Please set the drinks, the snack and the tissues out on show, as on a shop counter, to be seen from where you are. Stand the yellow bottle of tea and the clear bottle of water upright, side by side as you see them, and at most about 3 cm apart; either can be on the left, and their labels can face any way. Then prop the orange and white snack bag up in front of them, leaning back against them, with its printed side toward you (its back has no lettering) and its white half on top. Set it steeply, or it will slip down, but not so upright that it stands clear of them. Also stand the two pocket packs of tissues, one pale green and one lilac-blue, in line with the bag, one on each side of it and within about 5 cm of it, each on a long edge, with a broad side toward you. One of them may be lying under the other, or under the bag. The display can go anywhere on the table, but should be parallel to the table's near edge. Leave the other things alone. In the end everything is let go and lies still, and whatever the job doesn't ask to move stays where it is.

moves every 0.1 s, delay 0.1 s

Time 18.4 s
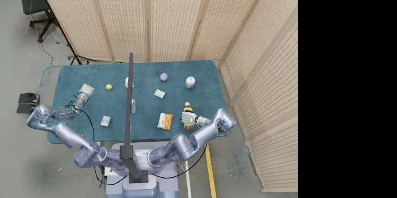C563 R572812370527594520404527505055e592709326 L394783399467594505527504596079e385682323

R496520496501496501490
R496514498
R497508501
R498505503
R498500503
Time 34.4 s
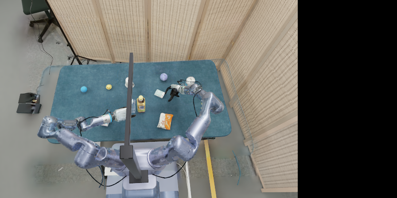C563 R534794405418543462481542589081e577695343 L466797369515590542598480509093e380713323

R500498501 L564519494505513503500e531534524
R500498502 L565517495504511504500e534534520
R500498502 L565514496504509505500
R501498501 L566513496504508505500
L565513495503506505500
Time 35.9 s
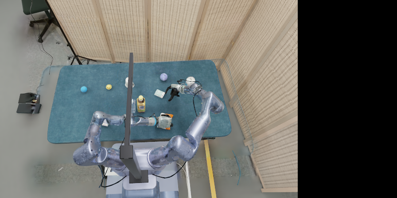C563 R535793405418544463482542589081e577694342 L530820368512587549597500476095e429742342

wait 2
L501503499
L501506499
L500506499
L500506499
L501507500
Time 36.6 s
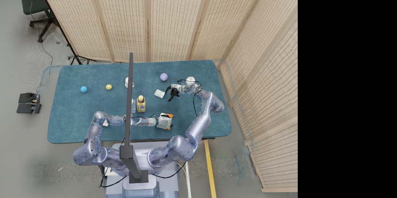C563 R535793405418544463482542589081e577694342 L530822367512587549597500477095e430742341

L501506499
L501506499
L500507499
L500506499
L501505499
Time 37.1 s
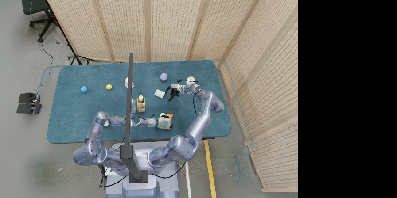C563 R535793405418544463482542589081e577694342 L530825367512587548597500477095e432743341

L500505500e507497502
L500504500500501500460
L500502500500500500460
L500500500500500500460
L500500500500500500460
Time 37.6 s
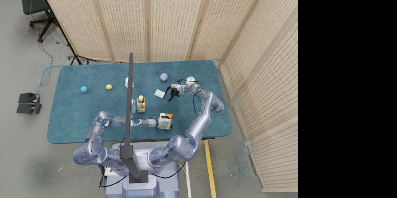C563 R535793405418544463482542589081e577694342 L530826367512587549597499476089e434742342

L500500500500500500460
hold
L500500500
L499499500
hold
hold
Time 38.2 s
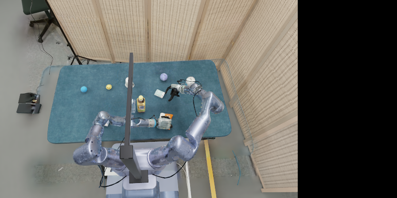C563 R535793405418544463482542589081e577694342 L530826367512587548597500476088e434742342

hold
hold
hold
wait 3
L500488500501501501490
L500477500
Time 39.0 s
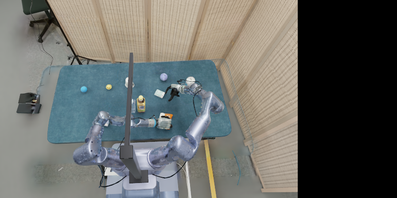C563 R535793405418544463482542589081e577694342 L530825367512586549597500476088e433741342

L497471504505505505490
L492473507510511509490
L489478510515516513490
L486484512518519515490
L483487513519520516490
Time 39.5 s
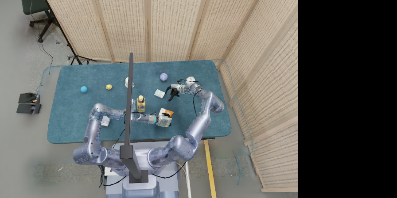C563 R535793405418544463482542589081e577694342 L526813370509578562588523458088e433724349

L483485514519521516490
L485486512518520515490
L487487512518519514490
R501502496497496496490 L489490509515516513490
R502503491495493492490 L491492507512514511490
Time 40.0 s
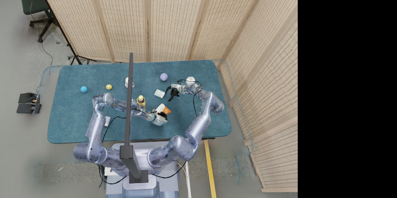C563 R535794404419544461481544588081e575693343 L518806376514560579561558446088e446701351

R503504484494489488477 L495495505509510507490
R506505479492486486481 L496497503507507505490
R503508477492487487494 L498499501503503503490
R499510478493488488500
R490514478495492493500
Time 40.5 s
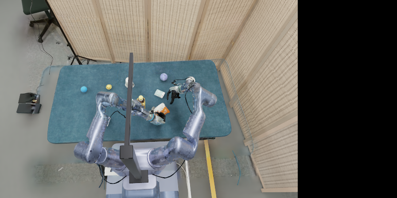C563 R537796396438553443476556579057e566688347 L516805378517554582550567446088e452695349

R486514483499497497500
R486514485
R487513487
R490510492
R493507494
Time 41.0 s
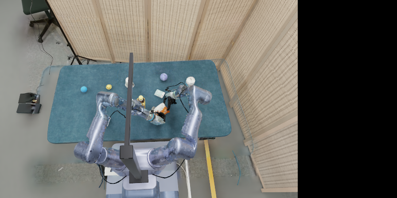C563 R531803387443554439475559576057e560687349 L516805378517554583550567446088e452694349

R497503498
R498501499
hold
hold
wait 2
R500501500500500500460
